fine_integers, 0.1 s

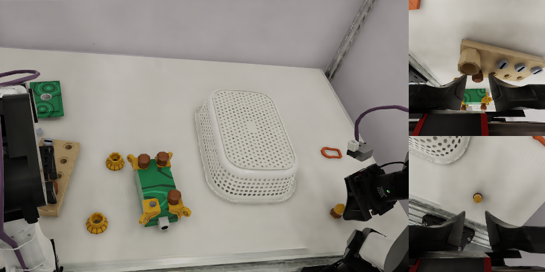R 141 -358 70, 43 21 -88, 40 -91 -2, 53. L 233 321 42, -1 1 -100, 100 10 -1, 58. Camera -249 190 731, 66 -24 -71, -15 -97 19
14075,-35846,6989,-28677,-5970,-7287,5261,23326,32069,4201,-21023,-23206,-3,5793

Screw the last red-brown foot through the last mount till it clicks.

14751,-36264,7164,-28673,-6331,-7732,5302,23327,32068,4203,-21031,-23214,8,5832
